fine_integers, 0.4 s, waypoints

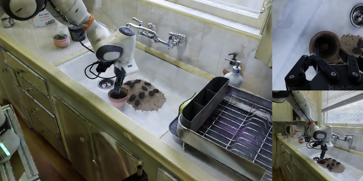R 565 22 132, -4 20 -98, 72 69 11, 57. Camera 91 -843 918, 43 64 -63, 83 -56 0
56489,2187,13220,-11699,-27800,-2515,5717

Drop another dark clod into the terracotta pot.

55969,2419,13882,-11541,-27743,-2485,5678
